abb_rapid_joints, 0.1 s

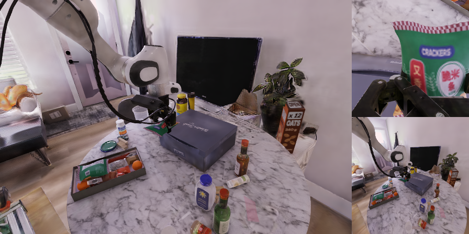R joints 27 25 -23 -116 14 139 -8, 595 54 184, -1 0 -100, -4 100 0, 68. Camera 150 -427 588, 66 59 -47, 64 -76 -6
MoveAbsJ [27.3,24.8,-23.0,-116.0,14.2,138.6,-7.6], vmax, fine, tool0;
g_MoveTo 68.4;

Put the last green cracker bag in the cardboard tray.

MoveAbsJ [37.8,13.2,-25.8,-132.7,9.6,145.2,13.7], vmax, fine, tool0;
g_MoveTo 28.3;
